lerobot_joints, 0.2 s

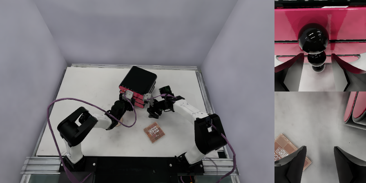R joints 20 96 59 -29 -36 -48, 304 -108 77, 11 68 -72, 98 -21 -5, 49. L joints -41 108 42 52 -14 -4, 390 21 95, 87 -43 -22, -44 -90 0, 52. Camera -99 0 938, 55 -2 -84, 0 -100 3
{"right_j1.pos": 20.4, "right_j2.pos": 95.9, "right_j3.pos": 59.1, "right_j4.pos": -28.9, "right_j5.pos": -36.5, "right_j6.pos": -48.2, "right_grip.pos": 55, "left_j1.pos": -41.5, "left_j2.pos": 108.3, "left_j3.pos": 42.0, "left_j4.pos": 52.3, "left_j5.pos": -14.1, "left_j6.pos": -3.6, "left_grip.pos": 59}

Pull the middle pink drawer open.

{"right_j1.pos": 20.4, "right_j2.pos": 95.9, "right_j3.pos": 59.1, "right_j4.pos": -28.9, "right_j5.pos": -36.5, "right_j6.pos": -48.2, "right_grip.pos": 56, "left_j1.pos": -41.5, "left_j2.pos": 108.3, "left_j3.pos": 42.0, "left_j4.pos": 52.3, "left_j5.pos": -14.1, "left_j6.pos": -3.6, "left_grip.pos": 14}
